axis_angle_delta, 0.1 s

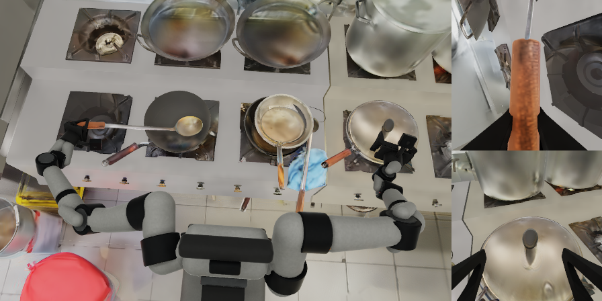R 435 -585 240, 92 -27 -30, -29 -96 -1, 88. L 463 567 181, 87 -18 -45, -41 24 -88, 16. Camera -31 0 1286, 34 2 -94, 5 -100 0

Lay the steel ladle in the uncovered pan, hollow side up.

right position: 0.0 0.0 0.0; rotation: 0.77 0.50 0.41 0.1; gripper: 9.0
left position: -0.2 0.7 0.3; rotation: 0.56 -0.82 0.11 4.7; gripper: 0.0
